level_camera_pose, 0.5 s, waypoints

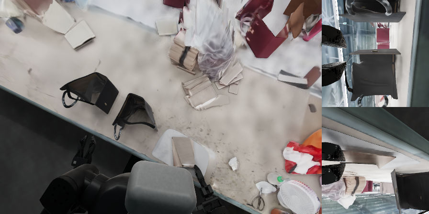R 207 1080 -17, -32 26 91, -8 -97 24, 4. L -399 965 143, 18 0 98, -98 0 18, 27. Camera 1117, 0 95 32, 100 0 0
R552770246468526591492403524004 L400741286518500598402500518027

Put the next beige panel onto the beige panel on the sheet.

R552771246468526591492404525014 L400741286519499598402500519028
